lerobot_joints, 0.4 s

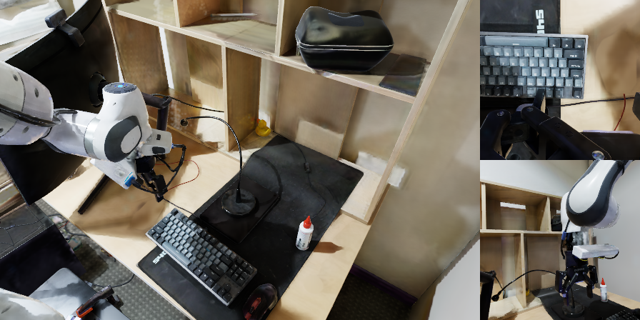R joints 19 -6 -2 -145 -1 139 23, 431 129 198, 0 0 -100, 12 99 0, 88. Camera 66 -426 886, 61 41 -68, 55 -83 0
{"j1.pos": 18.9, "j2.pos": -6.5, "j3.pos": -2.5, "j4.pos": -145.2, "j5.pos": -0.5, "j6.pos": 138.8, "j7.pos": 22.6, "grip.pos": 100}

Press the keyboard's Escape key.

{"j1.pos": 18.9, "j2.pos": -6.0, "j3.pos": -2.5, "j4.pos": -144.9, "j5.pos": -0.5, "j6.pos": 138.9, "j7.pos": 22.5, "grip.pos": 100}
